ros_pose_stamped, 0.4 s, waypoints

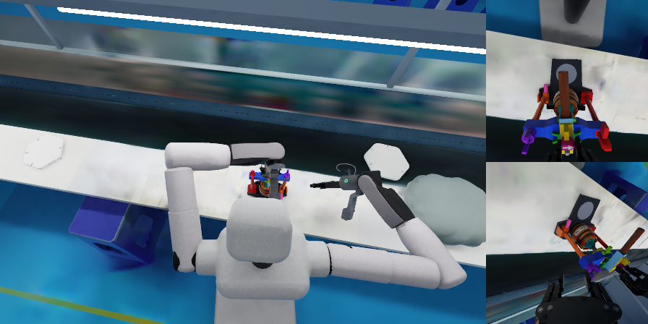R 339 -250 244, 29 57 -77, -31 82 49, 34. L 380 -50 249, 19 -1 -98, -3 100 -1, 22. Camera -113 34 1297, 47 3 -88, 2 -100 -2
right_pose: {position: {x: 0.3394, y: -0.2504, z: 0.2438}, orientation: {x: -0.108, y: 0.934, z: 0.283, w: 0.189}}
right_gripper: {position: 0.0344}
left_pose: {position: {x: 0.3802, y: -0.0497, z: 0.2491}, orientation: {x: -0.014, y: 0.995, z: -0.006, w: 0.095}}
left_gripper: {position: 0.0222}

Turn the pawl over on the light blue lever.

right_pose: {position: {x: 0.3393, y: -0.2503, z: 0.2438}, orientation: {x: -0.109, y: 0.934, z: 0.283, w: 0.189}}
right_gripper: {position: 0.0329}
left_pose: {position: {x: 0.3806, y: -0.0498, z: 0.2569}, orientation: {x: -0.012, y: 0.995, z: -0.006, w: 0.094}}
left_gripper: {position: 0.0000}
